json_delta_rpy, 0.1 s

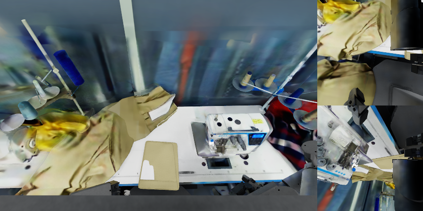R 207 -350 113, 85 24 -47, 13 -96 -25, 116, tips -103 -17 160, -176 -141 145, -155 -165 147, -51 -80 42, -35 -101 41. L 94 233 151, 17 51 -85, 87 -49 -12, 139, tips -106 18 159, -183 167 132, -160 190 133, -47 84 40, -29 104 40. Base. Camera 33 1 853, 65 0 -76, 0 -100 0

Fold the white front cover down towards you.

{"right": {"grip": 0.70}, "left": {"grip": 0.82}, "base": {"forward": 4.7, "left": 1.7, "turn_left": 0.0}}
